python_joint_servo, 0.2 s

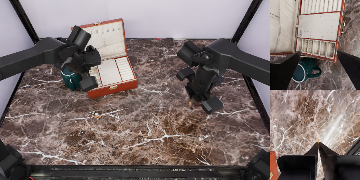R joints 37 100 84 -74 0 99, 253 -213 130, 0 0 -100, -89 -46 0, 0. L joints -30 103 82 -42 -4 38, 382 194 130, 42 -16 -89, -85 -41 -33, 82. Camera -121 0 721, 58 1 -82, 2 -100 0
right.servo_j([0.645, 1.740, 1.461, -1.297, 0.001, 1.736])
right.gripper.move(0.000)
left.servo_j([-0.529, 1.789, 1.424, -0.739, -0.074, 0.670])
left.gripper.move(0.082)

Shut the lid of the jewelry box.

left.servo_j([-0.414, 1.773, 1.402, -0.570, 0.059, 0.488])
